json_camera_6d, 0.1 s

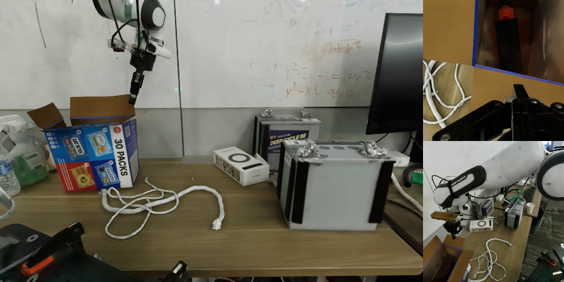R -273 -139 784, -34 90 28, -22 -36 91, 0. Camera 424, -2 -94 -33
{"arm": {"position": [-0.273, -0.139, 0.784], "rotation": [-0.916, -0.246, -0.318, -0.218, -0.362, 0.906], "gripper": 0.000}}

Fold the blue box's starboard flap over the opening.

{"arm": {"position": [-0.230, -0.124, 0.806], "rotation": [-0.882, -0.330, -0.336, -0.202, -0.377, 0.904], "gripper": 0.000}}
